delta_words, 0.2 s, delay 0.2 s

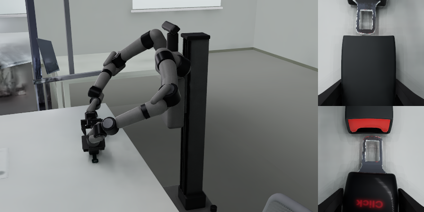R -336 804 1735, 13 74 -66, -98 -1 -20, 53. L -308 803 1609, -13 75 64, 98 -1 21, 48. Base. Camera 825, 0 34 94, 100 0 0

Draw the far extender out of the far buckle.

R left 20 away 37 cw 1 close 41 L right 0 tipaway 0 close 44 B500500500
